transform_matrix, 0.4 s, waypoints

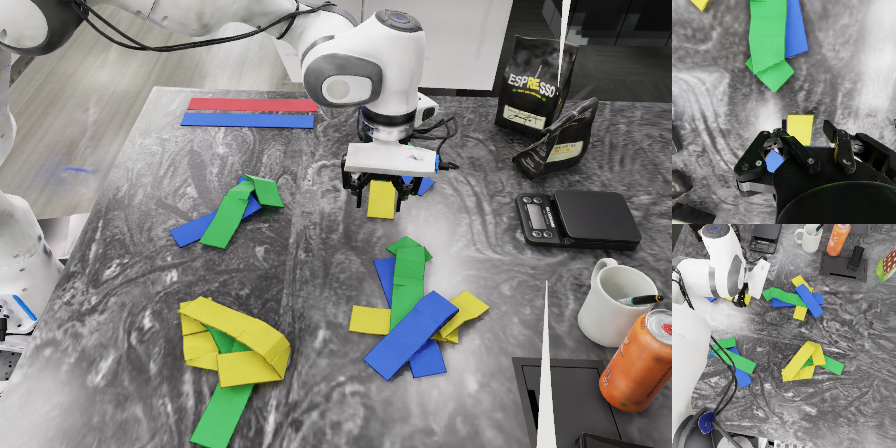R 660 -29 26, -2 0 -100, -97 25 2, 67. Camera 472 -766 711, 11 71 -70, 99 -14 1
matrix: -0.246 -0.969 -0.023 0.660 -0.969 0.246 -0.001 -0.029 0.007 0.022 -1.000 0.026; gripper: 0.067

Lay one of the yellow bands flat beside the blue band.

matrix: -0.247 -0.969 -0.001 0.665 -0.969 0.247 -0.003 -0.029 0.003 0.000 -1.000 0.009
